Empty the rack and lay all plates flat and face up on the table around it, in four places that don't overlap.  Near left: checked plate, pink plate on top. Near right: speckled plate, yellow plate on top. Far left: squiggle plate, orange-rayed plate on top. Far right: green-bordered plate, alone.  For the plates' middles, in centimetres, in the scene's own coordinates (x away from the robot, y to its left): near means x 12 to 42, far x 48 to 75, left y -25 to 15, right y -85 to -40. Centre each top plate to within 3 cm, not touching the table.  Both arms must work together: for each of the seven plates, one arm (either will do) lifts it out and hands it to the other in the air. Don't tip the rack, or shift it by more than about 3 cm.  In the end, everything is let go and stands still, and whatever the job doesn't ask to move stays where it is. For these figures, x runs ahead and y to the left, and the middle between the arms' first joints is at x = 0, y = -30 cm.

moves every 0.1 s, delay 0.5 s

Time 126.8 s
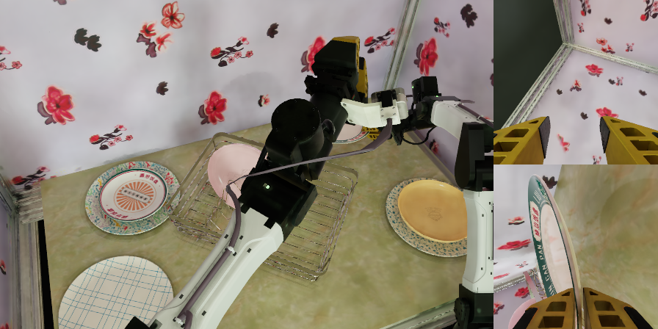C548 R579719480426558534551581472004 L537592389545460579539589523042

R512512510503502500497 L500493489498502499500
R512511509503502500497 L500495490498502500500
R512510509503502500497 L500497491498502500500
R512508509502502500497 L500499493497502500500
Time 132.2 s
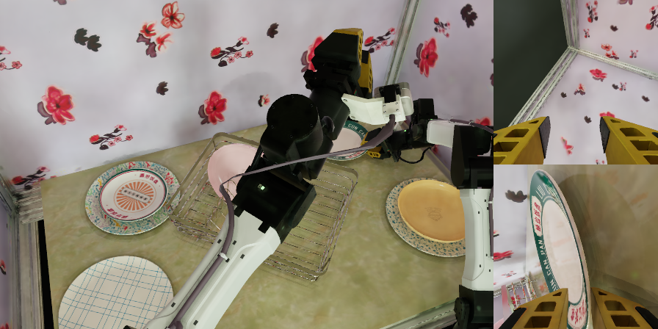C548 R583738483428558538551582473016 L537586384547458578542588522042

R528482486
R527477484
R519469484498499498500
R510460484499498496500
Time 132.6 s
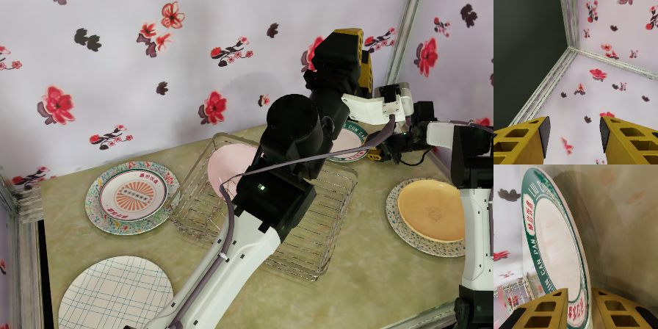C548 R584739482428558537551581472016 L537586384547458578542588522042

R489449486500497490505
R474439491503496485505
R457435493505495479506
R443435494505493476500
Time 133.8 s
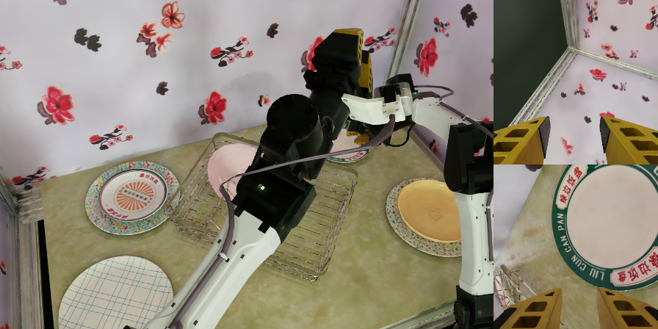C548 R570722476445576533576562483027 L537586384547458578542588522042

R480467478505498481500
R482472474505497480500
R483474473506497479500
R485480474505497480500
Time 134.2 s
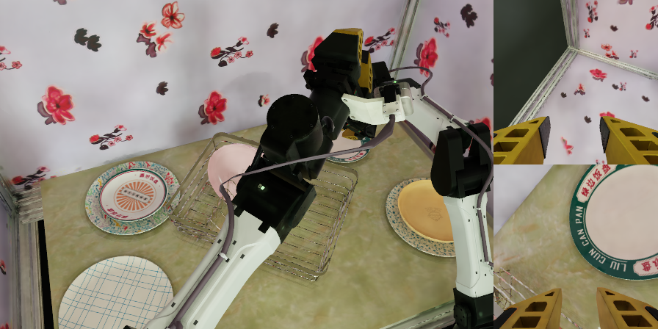C548 R559714474458584536587548489028 L537586384547458578542588522042

R485480471506496480500
R486481470507496479500
R491485473506497480500
R491480471508495480500
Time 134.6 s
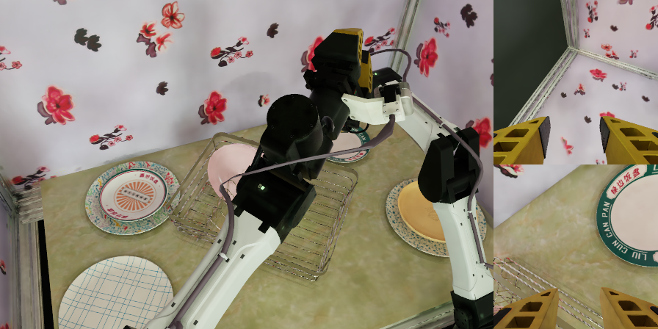C548 R548704469469586540594535498032 L537586384547458578542588522042

R491479470509495480500
R495482473508496481500
R494477470510494482500
R494474469512493481500
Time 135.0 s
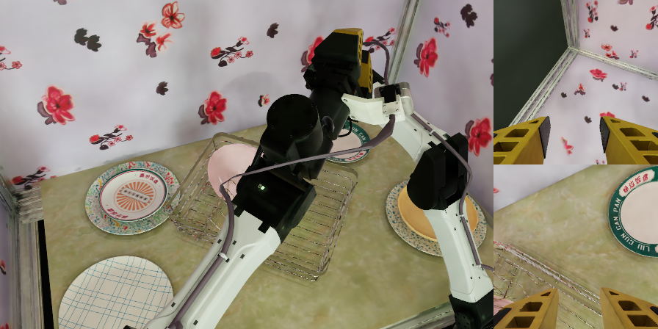C548 R538698461479587545598520507032 L537586384547458578542588522042

R499477473510495483500
R498474469511494482500
R499470467513493482500
R503470474512494485500
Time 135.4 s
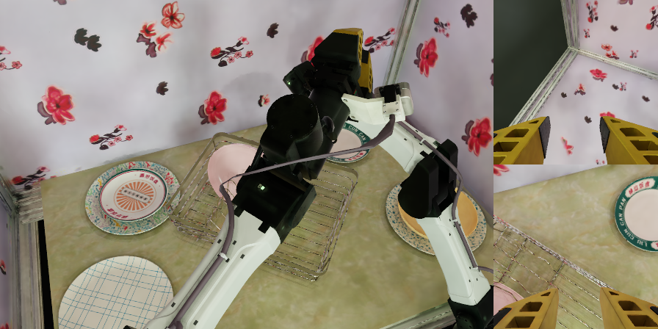C548 R531695452488586550599505516032 L537586384547458578542588522042

R501469470514492485500
R501466468516491484500
R505463476515494489500
R496463477517492491500
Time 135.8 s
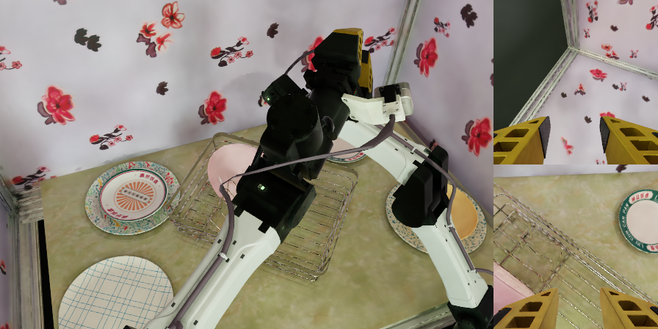C548 R524694444495583556596489526032 L537586384547458578542588522042

R494466479518491491500
R498469485516493492500
R494472485516492494500
R495473489516493495500
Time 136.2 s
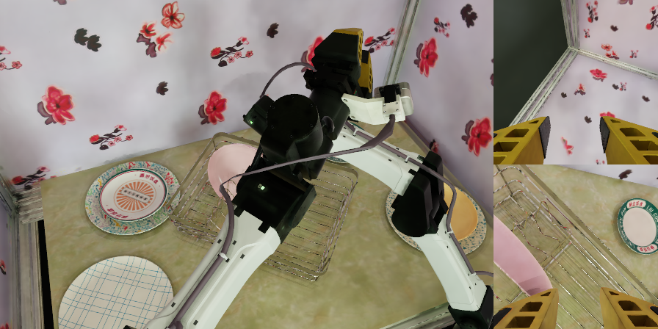C548 R518694432501578562588469537032 L537586384547458578542588522042

R497473490516494496500
R496473495515495498500
R498473499513496499500
R500472502512498500500
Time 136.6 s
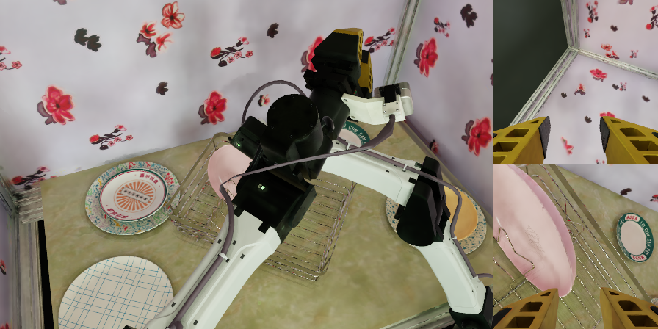C548 R514694427501573568580458543032 L537586384547458578542588522042

R502472503511498501500
R504471501510499501500
R505473502508500502500
R505470504508501503500
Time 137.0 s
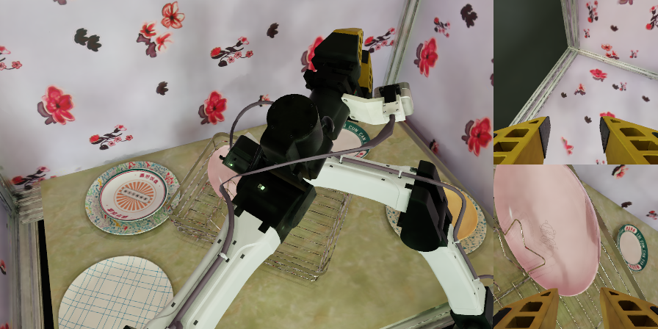C548 R510697423500567574572448547032 L537586384547458578542588522042

R506472505507502503500
R508473504507502503500
R509474504506502503500
R509474503506503502500
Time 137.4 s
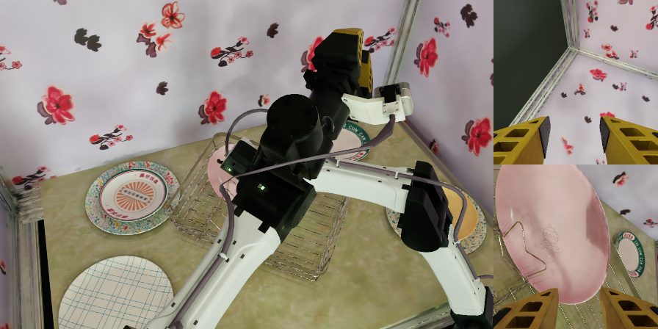C548 R509699424499565576569445547032 L537586384547458578542588522042

R509472502506503503500
R509471502506503503500
R509471502506503503500
R509473502505502503500
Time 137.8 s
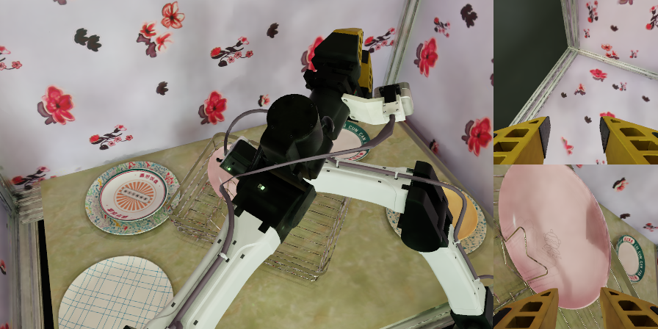C548 R508699425498564577569445547032 L537586384547458578542588522042

R507478501504502502500
R505488500
hold
R500504500
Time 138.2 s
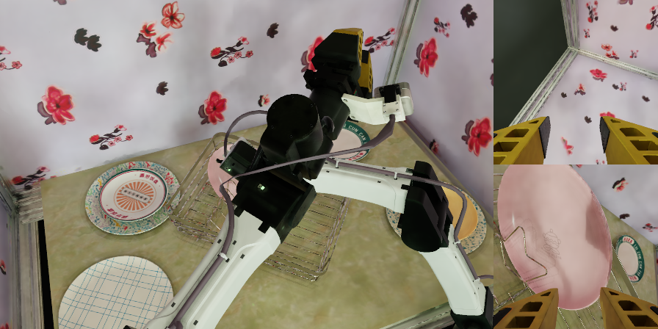C548 R508698425498563578569445546032 L537586384547458578542588522042

R500505500
R500505500
R499504499
R499504499
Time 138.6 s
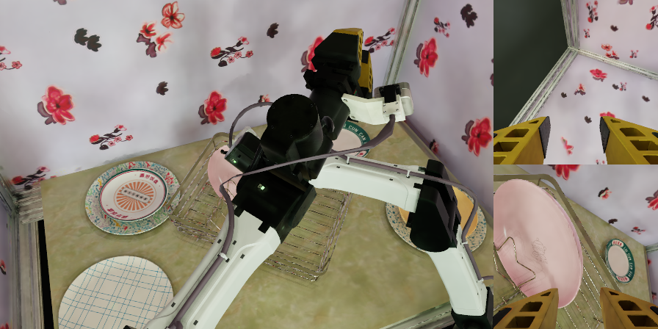C548 R510691426497559581572445542032 L537586384547458578542588522042

R499504500
R499505501
R499505500
R498505500
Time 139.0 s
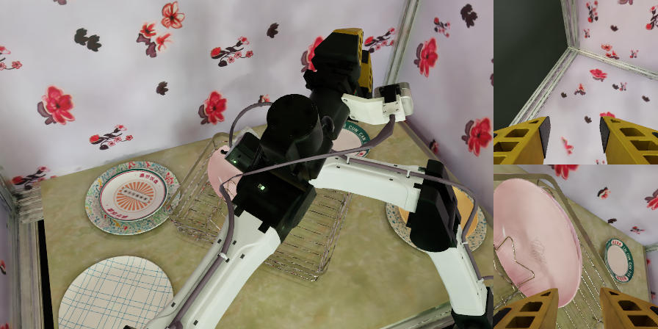C548 R510691426498559581572445542032 L537586384547458578542588522042

R498504500
R498504500
R498505500
R499506500
R500505500
R500503500
hold
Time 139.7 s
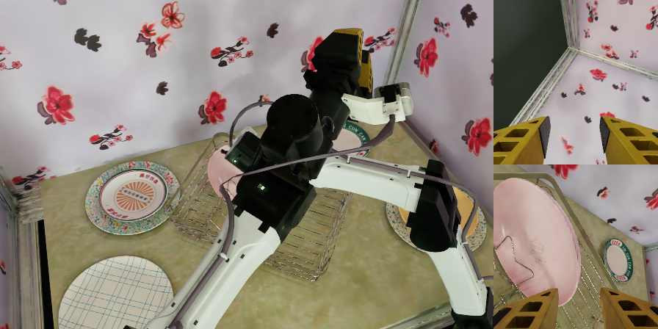C548 R510690426498559581572444542032 L537586384547458578542588522042

hold
R500505504 L497506498498499501500
R500509508499501500500 L493513497496498501500
R499512511498502501500 L490520494494497502500
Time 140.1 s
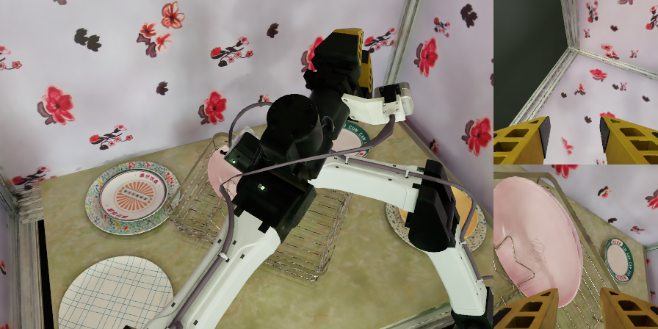C548 R510691426498559581571444542032 L537586384547458578542588522042

R500514514498503501500 L483519489493495501500
R499511515498503502500 L478513484493494500500
R499505514499502503500 L475512483493494500500
R498501513500502504500 L475517486492494501500
R498501512500501504500 L478524490490494501500
R497502513500501504500 L480528492489494502500
R496503513500500504500 L481529492489494502500
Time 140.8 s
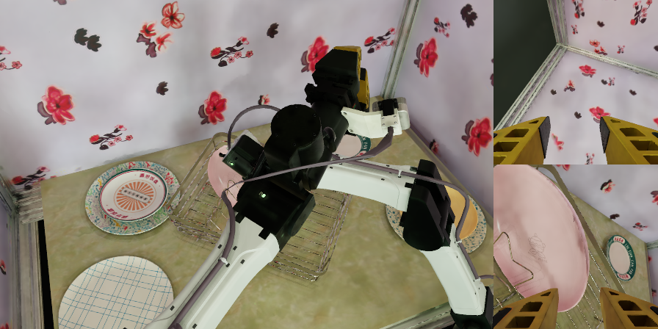C548 R511697428502561579571443542032 L537595383547465581538591517042

R495502513501500504500 L480528491489494501500
R494501513501499504500 L479527489489494500500
R494499510501499504500 L479526489489494500500
R494498508501499503500 L479526489489494500500
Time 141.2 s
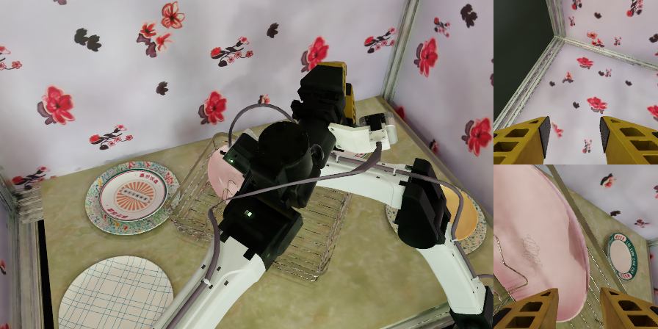C548 R512698431503562578572444541032 L531599380544470585536592514042

R494496506501498503500 L480527490490494500500
R494496505501498502500 L480529490490494501500
R495495505502498502500 L480529490490494501500
R495495505502499502500 L480528490490494501500
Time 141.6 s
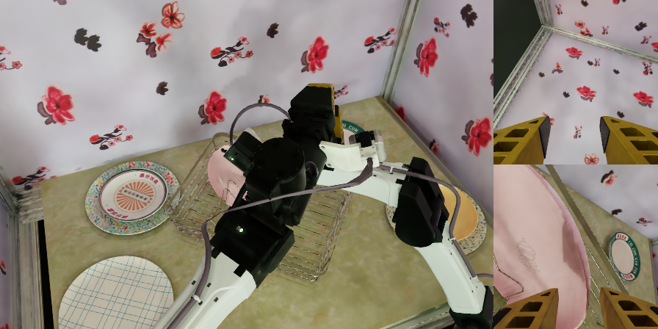C548 R512700433504562578573445541032 L528606378541477588533594509042

R496496505501499502488 L480527489490494500500
R498497503501499502488 L480528489490494500500
R499498502500500501483 L480529489490494500500
R500499500500500500489 L479529489490494500500
